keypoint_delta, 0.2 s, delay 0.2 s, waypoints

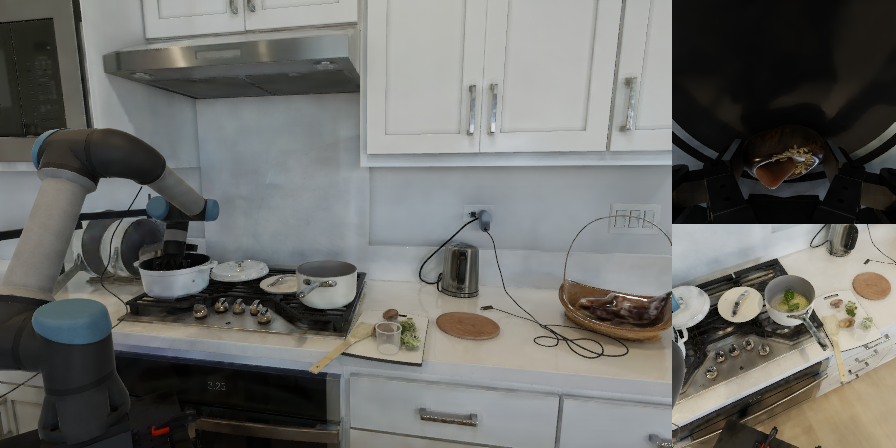R -591 430 1255, -6 93 -37, 98 0 -18, 59. Camera 512, 0 17 99, 100 1 0

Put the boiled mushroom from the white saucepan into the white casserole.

R500498500490500502510500498
